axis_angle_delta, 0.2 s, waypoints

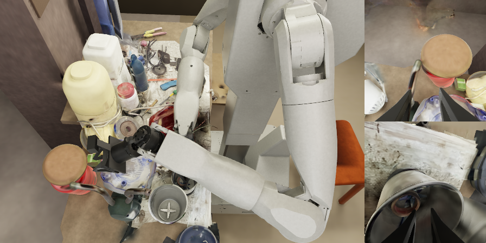R 268 320 88, -6 39 -92, -13 91 39, 19. L 539 384 355, 82 11 -57, 13 -99 0, 36. Camera 270 739 1152, 1 -54 -84, -100 -2 0

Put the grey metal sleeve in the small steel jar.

right position: 0.5 0.2 5.0; rotation: 0.92 -0.22 -0.31 0.9; gripper: 1.9
left position: 0.0 0.0 0.0; gripper: 3.6
